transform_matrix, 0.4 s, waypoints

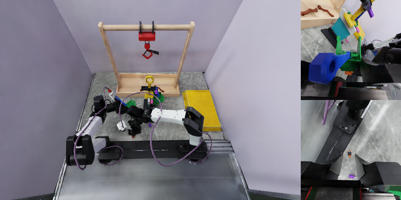R 79 127 124, -36 61 -71, 86 51 1, 43. L 234 154 184, 39 -90 -18, -58 -39 71, 70. Camera -184 0 968, 53 -1 -85, -1 -100 0
right matrix: -0.371 0.858 -0.355 0.079 0.608 0.513 0.606 0.127 0.702 0.009 -0.712 0.124; gripper: 0.043
left matrix: 0.712 -0.581 0.394 0.234 0.178 -0.393 -0.902 0.154 0.679 0.712 -0.177 0.184; gripper: 0.070

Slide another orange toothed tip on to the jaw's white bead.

right matrix: -0.373 0.855 -0.359 0.080 0.614 0.518 0.595 0.124 0.695 0.002 -0.719 0.121; gripper: 0.044
left gripper: 0.028
